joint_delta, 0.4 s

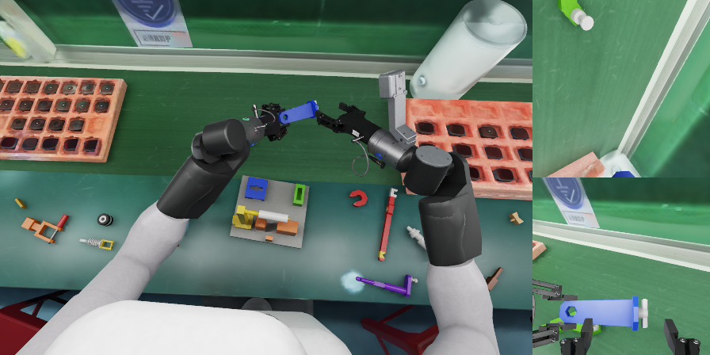R joints 8 40 -4 -110 54 48 10, 521 -176 257, 72 56 -42, 49 -83 -28, 69. L joints -31 4 35 -98 -132 -44 61, 522 -59 215, 61 -48 -63, 79 28 55, 31. Camera 142 -32 841, 33 1 -94, 4 -100 0

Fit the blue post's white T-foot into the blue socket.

R501508490502481487521501 L500500500500500500500484
